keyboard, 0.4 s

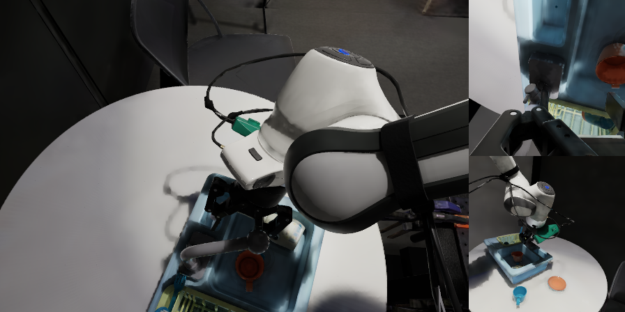R -3 548 123, -36 85 -38, 92 26 -31, 59. Camera 721, 0 89 45, 100 0 0

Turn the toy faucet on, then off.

> a32 r10 s7 q12 j6 x7
